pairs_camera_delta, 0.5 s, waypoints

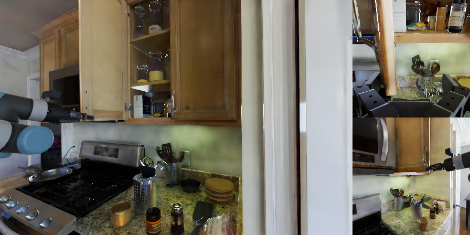R -409 4 650, 48 17 86, 87 -1 -48, 85. Camera 518, -1 -100 0

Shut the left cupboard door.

position x=+41 y=+0 z=-15 rotation rx=+0.1 ry=+6.6 rz=+0.0 grip=+1
